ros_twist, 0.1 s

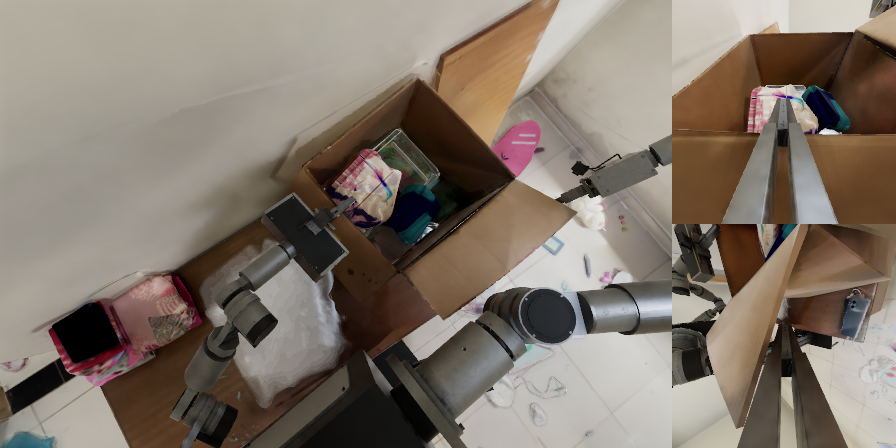R 69 -599 431, 16 77 -62, -12 -61 -78, 0. L 328 -307 406, 8 -90 -42, -100 -8 -2, 0. Camera 208 -180 1114, 14 -10 -98, -62 -79 0

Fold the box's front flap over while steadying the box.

right_twist: {linear: {x: 0.175, y: 0.003, z: 0.149}, angular: {x: -0.03, y: 0.02, z: -0.02}}
right_gripper: {position: 0.000}
left_twist: {linear: {x: -0.005, y: -0.001, z: 0.000}, angular: {x: 0.00, y: 0.00, z: 0.00}}
left_gripper: {position: 0.000}
